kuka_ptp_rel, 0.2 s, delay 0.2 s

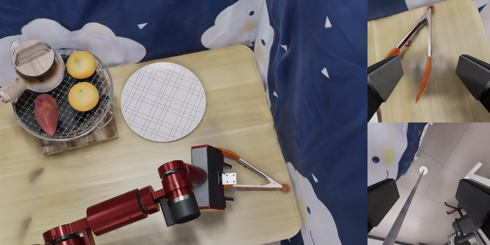R joints 137 -57 50 116 64 -123 -158, 289 -433 206, -1 0 -100, 61 -79 0, 78. L joints -102 -116 162 -73 -8 72 19, 304 -86 88, 6 -50 -87, -100 3 -9, 74. Camera 48 39 1259, 35 -2 -94, -6 -100 0

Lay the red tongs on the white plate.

L: PTP_REL {A1 0.19, A2 -0.57, A3 -0.44, A4 3.08, A5 0.01, A6 -2.88, A7 0.17}
L: GRIP(42.5)
